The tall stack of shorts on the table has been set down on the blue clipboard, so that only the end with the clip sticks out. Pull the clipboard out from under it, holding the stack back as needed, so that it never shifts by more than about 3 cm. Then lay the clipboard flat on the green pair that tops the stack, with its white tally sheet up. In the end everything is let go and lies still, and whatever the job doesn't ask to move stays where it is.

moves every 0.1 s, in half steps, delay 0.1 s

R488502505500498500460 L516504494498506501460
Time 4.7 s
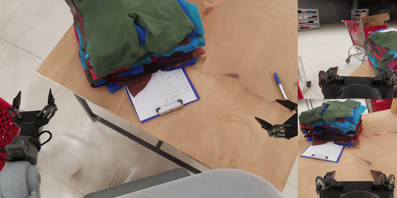C569 R584720326449557565579502561090e587700199 L413716342490527596600501510089e432714184

R476504512502494501460 L533506487495514503460
R454506520501490502460e530482498 L559512476488524505460e443480475
R442506527501488502460e542476500 L574514470485528508479e430476475
R423516527500482500460 L599516461482538511491
R410514536502480501463 L620520454480546511500
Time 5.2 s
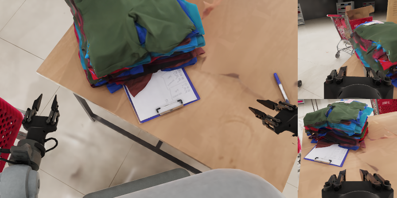C569 R573722331443555561574502567021e592699201 L429720336509538592599506488041e421710182

R402510542503480503479e533500543 L624520455480548511500
R404510542505480504494e536498548 L625522460480548511500
R405514539503478503500 L625526472480546511500
R405512541503480503500 L624530483480546511500e321412624
R405510545503480503500 L622540497480546513500e324392673
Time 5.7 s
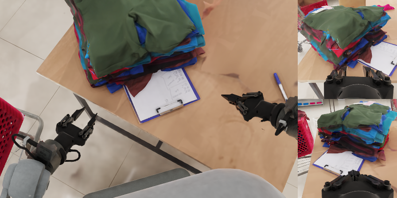C569 R550725341432552552561502579000e597700213 L462726327541554573585506448041e400701195

R403510544503480503500 L611552506480544517500
R405510545503480503500 L613556521481540513500
R404510542503480503500 L607558534484538512500
R405510545505480504500e500510585 L604558543484536512500
R405508545505480504500e495510588 L603558547484534512500e554470662
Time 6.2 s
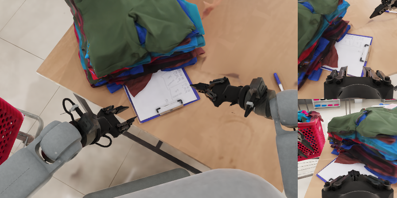C569 R526728351422548540547502588000e597705231 L492739331557569545560502420041e385685236

R417510540503482503500 L588552547486530511500
R424508538504484501500 L575548543489524509500
R438506532502488501500 L558542538491518508500
R446502526501488502500 L551534532492518506500e555462583
R463502520501492502500 L534526525494512505500e538458568
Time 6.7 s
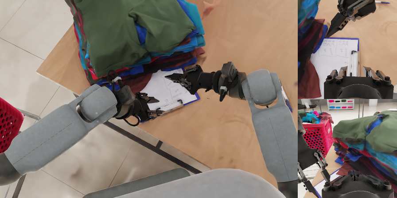C569 R509731359417546530535501594000e594707247 L513750339561576524540496408041e399680264

R473502515502494501500 L520520523496508505500
R483500508 L509514511
R493500504 L503504505
hold
hold
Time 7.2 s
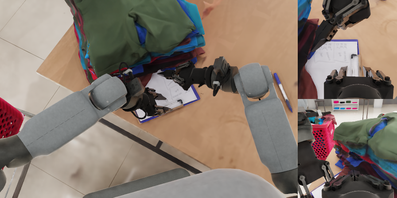C569 R505731361416546529532500595000e592707252 L515752342560577520537496407041e404676272

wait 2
R499500504 L500504500
R498500506 L501508498
R496500507 L501510498
R496500507 L501512496e499482512
R499500504 L503510497e497474516
R498500506 L500508500
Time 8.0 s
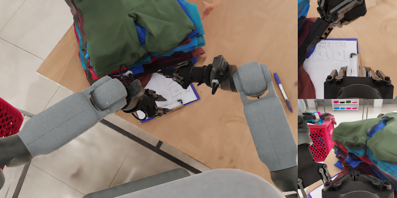C569 R505731362416546529532500595000e591707253 L515754341560577520537495407041e404674272

R498500508 L502506499
R496498507 L503510497
R496498505 L505510497e503484511
R496500507 L506508495e502478515
R497502510 L500504500
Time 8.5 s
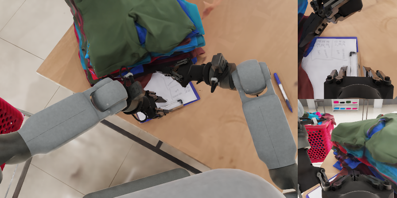C569 R504731364416546529532500595000e591707255 L516756341560577520537495407041e404672274

R497500510 L502504501
R498500506 L502504499
R496500507 Le503482511
R496500507 Le502476515
R495500509
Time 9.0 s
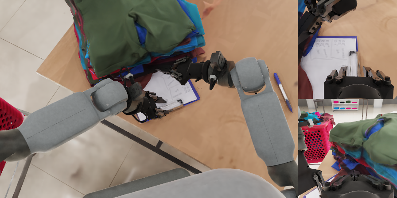C569 R503731366416546529532500595000e590707256 L516757340560577520537495407041e404669276

R498500506
R498500508
R497500510
R495500509 Le502476513
R500500500 L500500500
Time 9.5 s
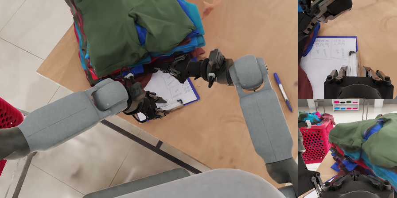C569 R502731366415546528531500595000e589707258 L516757340560577520537495407041e404667277

R500500500500500500500 L500500500500500500500
hold
hold
hold
Le499506498
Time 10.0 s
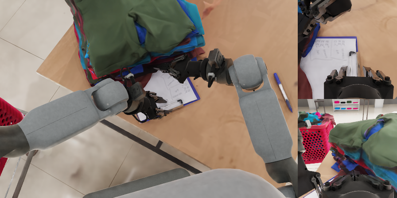C569 R502731366415546528531500595000e589707258 L516757340560577520537495407041e404666278

Le499506496
hold
hold
hold
hold
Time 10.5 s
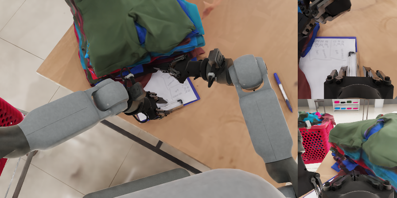C569 R502731367415546528531500595000e589707258 L516757340560577520537495407041e404667277

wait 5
L500502500
L500508500
L500510500
L502510499
L506508495
L507508492
L508508488e504490507
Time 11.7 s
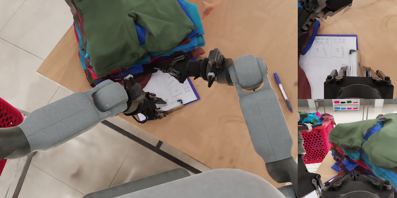C569 R502731367415546528531500595000e589707258 L516759340560577520538495408041e405667277

L511508483501502498500e503488509
L512510472498504499500
L513510464496504499500
L515514456496504499500
L521516444494506498500
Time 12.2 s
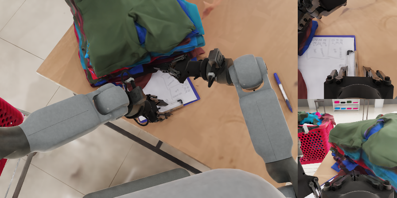C569 R502731366415546528531500595000e589707258 L517759339561576522538496408042e404666278

L528520427490508497500
L534522412489510495500
L543524398487512494500
L549524383483514493507
L555522372483516493500
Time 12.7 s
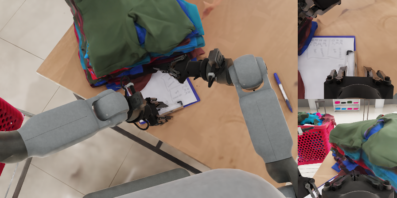C569 R502731366415546527531501595000e589707258 L517759338561575524539498408043e403667276

L563528358481518492500e507516496
L563524358479518492500e509514498
R503502505 L558532369479516494500e514510502
R503502505 L558532369479518494500e515510505
R503502505 L558528367481520494500
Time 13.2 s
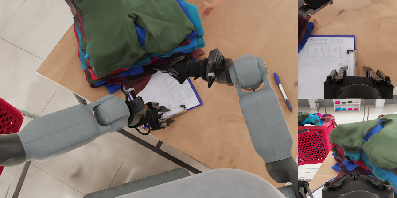C569 R502731366415546527531501595000e589707258 L521759331564574523538496407044e402668275

R503502505 L555528358478520496500e509518497
R503500505 L558524353479518494500
R503502503 L561528345479518494500e511516497
R503502503 L557528356479518494500e512510501
R501502502 L555524356479520494500
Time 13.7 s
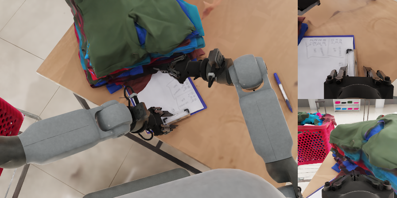C569 R502731366415545527531501595000e589707258 L523759327565573523537496407044e402668275

R501502502 L551530357476520495500e512514501
L549528362478520496500e513510504
L548526366480518496500
L500500500500500500500
L500500500500500500500
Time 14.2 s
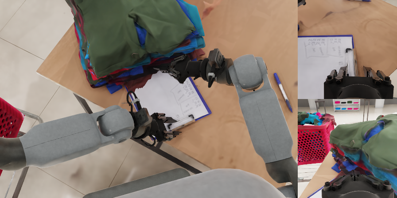C569 R502731366415546527531500595000e589707258 L525759322566572520535493407044e402668275

L498502501
L500502494
L499502496
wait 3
L503500490
L505500485498502499500
L508498481
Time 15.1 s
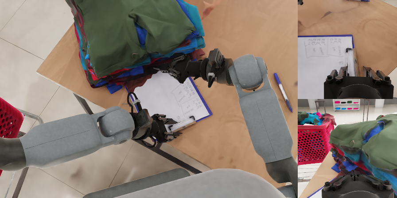C569 R502731366415546527531500595000e589707258 L525759322566572520535494407042e401668275

L509498476496504499500
L513500470494506498500
L517500465494506498500
L518500460494506498500
L520500454492508498500e505494506
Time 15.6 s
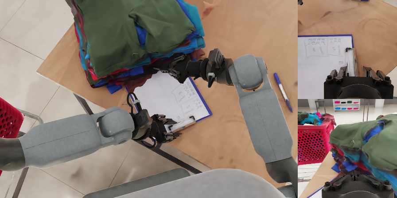C569 R502731366415546527531500595000e589707258 L525759321566573520535494407043e401668275

L524500449493508496500e506494508
L527500445493510496500
L530500440491510495500
L532500434489510495500
L535500431489512495500
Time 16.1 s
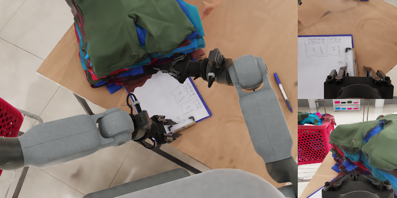C569 R502731366415546527531501595000e589707258 L525759320566573520535494407044e401666275

L536500427489512495500
L535500431488512497500
L536500427488512497500
L536502427489512495500
L534502429489512495500
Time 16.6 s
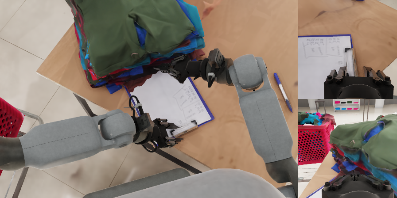C569 R502731366415546527531500595000e589707258 L527758316567573517533492406044e401666276

L532502434489510495500
L531502432489510495500
L531504432491510495500e511502505
L516504461494506498500e508496507
L516504461494508500500
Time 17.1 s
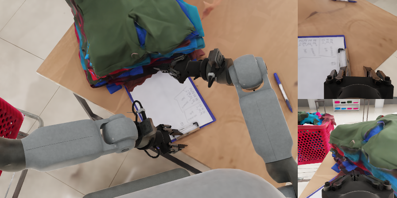C569 R502731366415546527531500595000e589707258 L529758311568572513530489405043e402667276

L516504461494506500500
L516504461492506498500
L516504461492506498500
L516504461492506498500
L516504461494506498500
L516504461494506498500
L516504461494506498500
L516504461492506498500
L516504461492506498500
L517506455492508498500
L519508451492508498500
L525508438493508496500
L530508427491510495500
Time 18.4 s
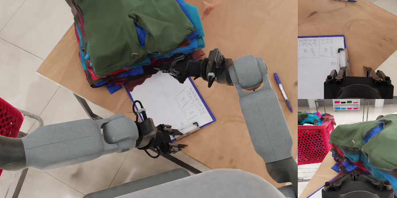C569 R502731366415546527531500595000e589707258 L529758311568572514530490405043e402666276

L536508408489512495500
L540506393487514494500
L544504386485514494500
L500500500500500500500
L500500500
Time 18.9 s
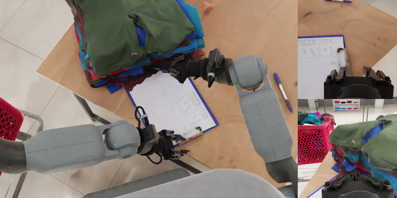C569 R502731366415546528531500595000e589707258 L532758305570571512528488405043e402667276

L498500506
hold
hold
hold
L501502496
L505502489
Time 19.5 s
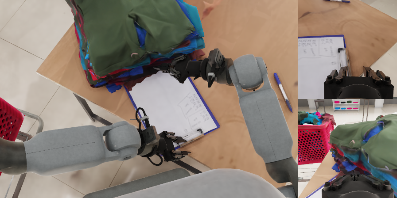C569 R502731366415546528531500595000e589707258 L532758305569571512529489405041e402668275

L508502481
L509502476
L514502469
L515502463494504498500
L517500457494506498500
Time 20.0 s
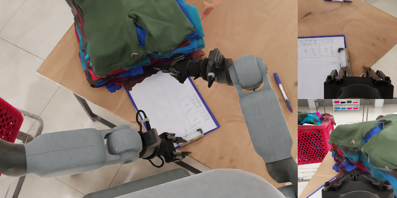C569 R502731366415546528531500595000e589707258 L532758305568572515531491405042e402669275

L519500449495506496500
L523500444493506496500
L525500438491506495500
L528500433491508495500
L530500427491510495500
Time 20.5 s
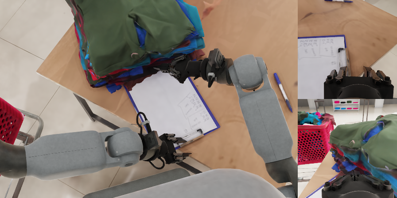C569 R502731366415546528531500595000e589707258 L533758304568571517532493405044e402669274

L530500426491510495500
L530500426491510495500
L531500424489510495500
L530500427488508497500
L530500427488508497507e513506506
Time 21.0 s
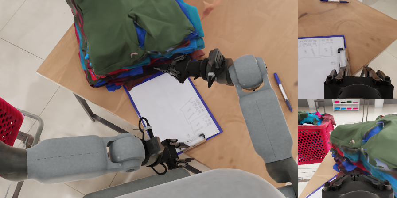C569 R502731367415546528531500595000e589707258 L534758300568571516531492405044e402671274

L531500424489510495500e513506506
L528500427491510495500
L525502430490510497500
L526502426490510497500
L526500426491510495500
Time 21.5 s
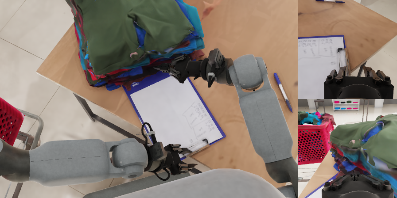C569 R502731367416546528531500595000e589707258 L537758295569571515530491405044e404671274

L527500424491510495500
L525502428490510497500
L524502434490508497500
L524500434491508495500
L525500428489510495500
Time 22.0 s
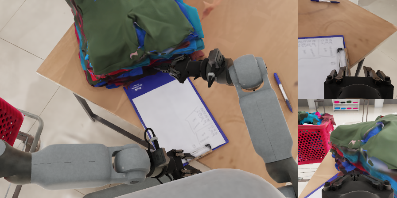C569 R502731367416546528531500595000e589707258 L539758291570570514529490405044e404672274

L525502424488510497500
L525502424488510497500
L526500420488510497500
L525500424488510497500
L525502424489510495500
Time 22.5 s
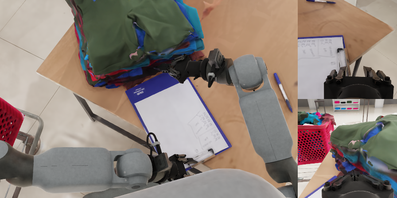C569 R502731366415546528531500595000e589707258 L541758286570570512528489405044e405674274

L525502424489510495500
L500500500500500500500
L500500500
hold
hold
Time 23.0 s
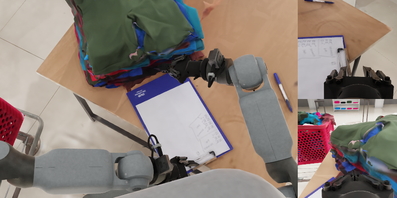C569 R502731366415546528531500595000e589707258 L541758286570570512528489405041e405674273

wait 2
L503500490498502499500
L505502485
L506500481498504499500
L509500476497504497500
L511500470495504496500
L513500464494504498500
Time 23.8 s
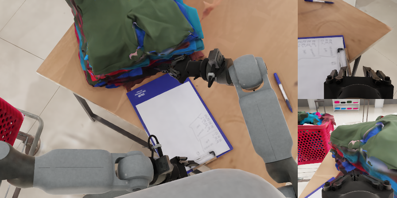C569 R502731366415546528531500595000e589707258 L541758286571570512528489405042e405674273

L514500458494506498500
L516500455493506496500
L517500449493508496500
L517500442491508495500
L518500439490508497500
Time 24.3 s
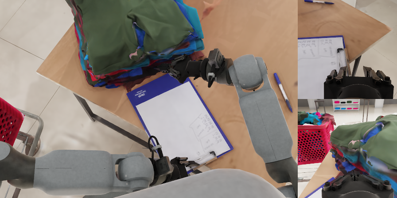C569 R502731366415546528531500595000e589707258 L542758285571569513528489405043e405675273

L519500435488510497500
L520500433488510497500
L520500433488510497500
L520500433490510497500
L521500429488510497500
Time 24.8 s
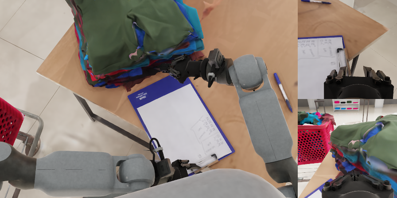C569 R502731366415546528531500595000e589707258 L543758282571569511526488404044e406675273

L517500436490508497500
L517500436490508497500
L517500436490510497500
L516500438490510497500
L517500436488510497500
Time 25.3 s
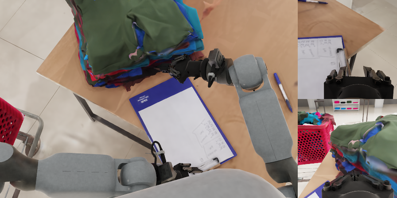C569 R502731367416546528531500595000e589707258 L545758276572569507524485404043e407676273

L511500455493506496500
L504500487
L503500490
L500500492
L500500492
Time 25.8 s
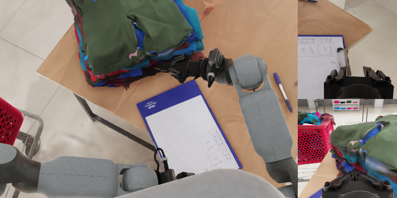C569 R502731367416546528531500595000e589707258 L546758271573568503521482404042e407677273

L502500492
L502500494
hold
hold
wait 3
R514494494 L491478503493492494506
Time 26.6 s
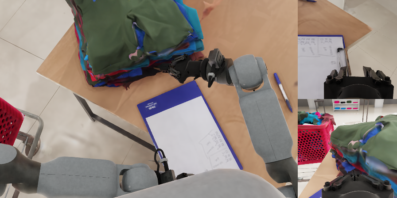C569 R502731367416546528531500595000e590707257 L546758271574568503521481404042e405677270

R531490486 L483454509488486486500
R559486478 L464442523480474475500
R575484472 L450444533475466465500
R586482478501504498500 L436474531471464464514
R587482482499506498500 L436494531471464464500
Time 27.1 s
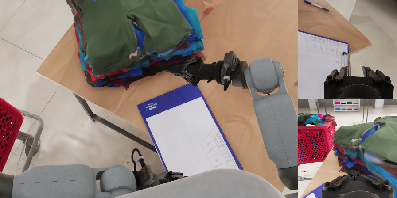C569 R515727362415545528532501595000e597704252 L537747273587550508533456416042e391678257

R588484491499510498500e550470465 L433506534468462466496e447522399
R590484498499512496500e551466467 L431510536468462468489e457522400
R592488500497512495500 L431508536470460466490
R589484501497514495500 L429508535470460466500
R589484501497514497500 L428512533470462466500
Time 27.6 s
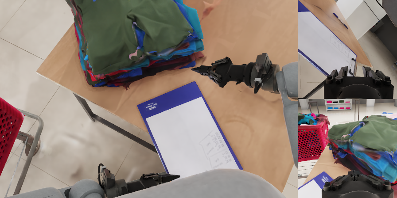C569 R537722361419547536541501591000e606698245 L521747279593524526535423446039e381682235

R587482501499512498500e537468473 L429510535472462467500
R589484503499514498500e541462475 L430514533470462468500
R591486502497514495500 L433516530470464468500
R591486502497514495500 L448530526470464466500
R591484504497512497500 L462544522470464468500
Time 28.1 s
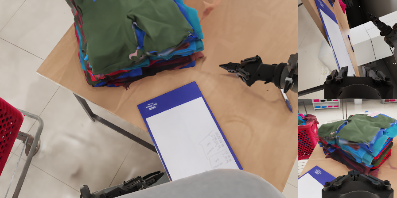C569 R557717362425549544551502586000e614691239 L506749285586505552518404480039e381687221

R579486502499512498500 L483550514474468474500e543554454
R568488503499510498500e528466483 L492550514480472477500e548552458
R548492500499508498500e529464486 L496540513484480483500
R540498499497506495500 L495532511489486488500
R519500499 L492516512495492494500
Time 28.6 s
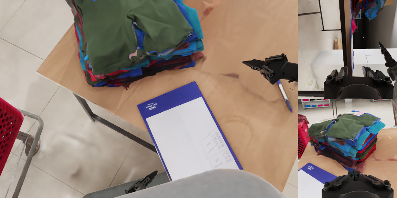C569 R572714362429551549558502582000e618686236 L504759286574500568500400500039e389697213

R508500500 L496508507
L495502511
L495500511
L495500511
L496500507
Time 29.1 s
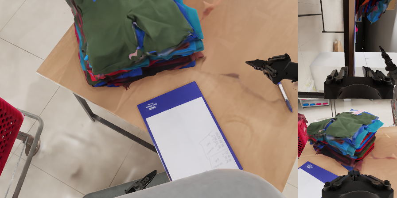C569 R573714362430552549558502582000e619685235 L504760287573500568499400501039e390698212

L499500504
hold
hold
L507500511500498500484
L516500517500500500484
L529498529500500500488
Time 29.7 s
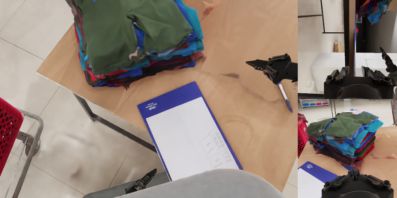C569 R573714362430552549558502581000e619685235 L506760288573500569499400501026e392699213

L534502539
L533500535
L527502529
L519504520
L516500517
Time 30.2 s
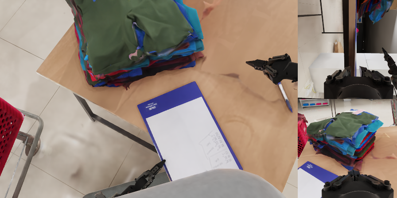C569 R573714362430552549558502581000e619685235 L513760296573500569499400501023e396702217

L506502508
hold
hold
hold
hold
L501498498500502500477
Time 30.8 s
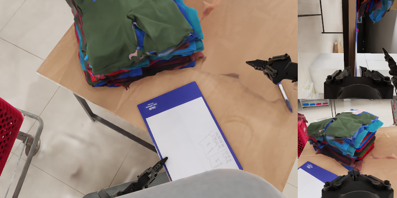C569 R573714362430552549558502581000e619685235 L514761297573501569500400501023e397703218

L500494500500502500477
L498484499500500500486
L499478496
L501462496
L505446497503502497500
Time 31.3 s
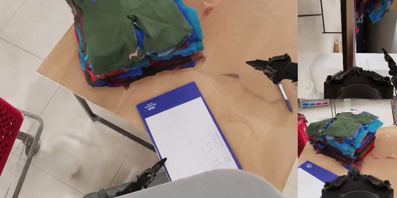C569 R573714362430552549558502581000e619685235 L513758297573502569501400503004e395701218

L507422498504502495497
L507412498504502495497
L505436497504500495497e484488485
L507468498e498500487
L503490497
